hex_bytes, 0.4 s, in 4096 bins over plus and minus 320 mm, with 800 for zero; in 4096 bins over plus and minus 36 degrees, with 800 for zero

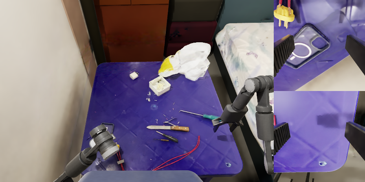R 410 882 427, -2 100 -7, 100 2 1, 75. L -199 893 350, -16 97 21, -78 1 -63, 73. Camera 957, -2 79 62, 100 3 0

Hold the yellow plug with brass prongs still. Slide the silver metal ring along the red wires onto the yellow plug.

800800800800800800000A0F7367B58F77B3B7304E
